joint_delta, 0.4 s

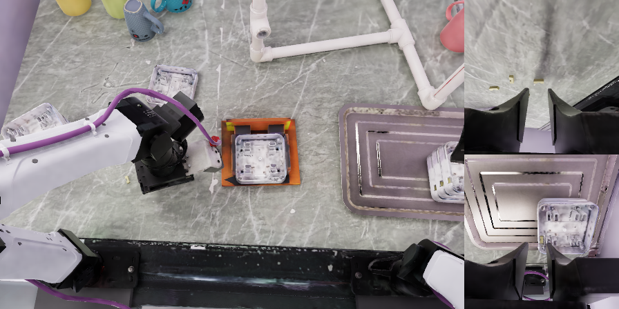R joints -26 68 54 -56 -8 -22, 209 -393 133, 37 -2 -93, -4 -100 1, 30. L joints -39 91 49 -51 -1 33, 176 191 35, -1 4 -100, -95 -30 0, 30. Camera -2 7 706, 34 3 -94, 3 -100 -2

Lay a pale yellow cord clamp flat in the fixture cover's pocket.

L502507495509501500501
